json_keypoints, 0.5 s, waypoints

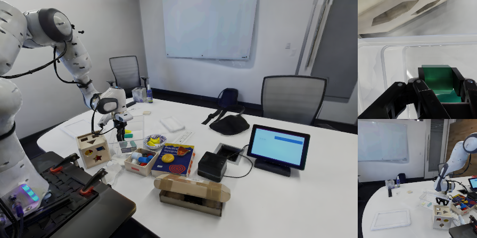R 505 140 59, -10 4 -99, 78 62 -5, 40. Camera -60 -638 660, 75 48 -45, 52 -85 -4
{"arm": {"points": [516.3, 135.6, 178.6, 481.3, 121.5, 60.8, 528.3, 158.6, 57.6]}}

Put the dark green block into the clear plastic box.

{"arm": {"points": [520.1, 140.4, 166.9, 504.4, 140.0, 47.5, 519.8, 152.7, 47.1]}}
